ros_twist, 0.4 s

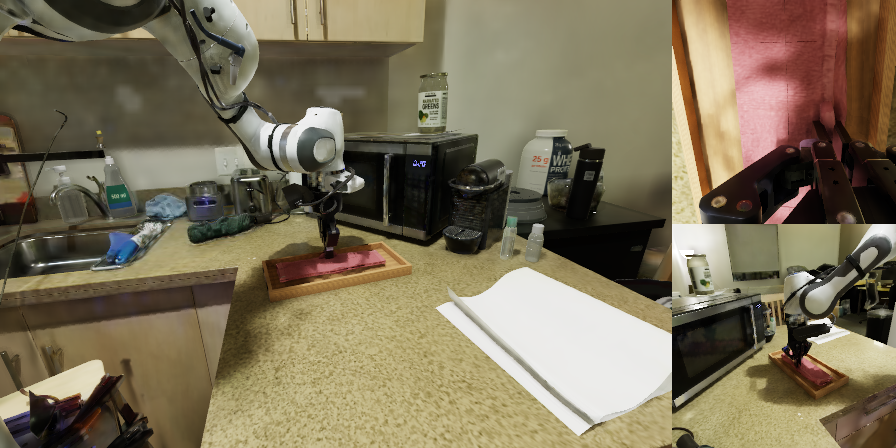R 630 123 39, -1 1 -100, 45 89 0, 9. Camera 165 -434 375, 62 71 -33, 74 -67 -3

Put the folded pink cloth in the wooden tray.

twist: {linear: {x: 0.001, y: 0.000, z: 0.000}, angular: {x: 0.00, y: 0.00, z: 0.00}}
gripper: {position: 0.000}
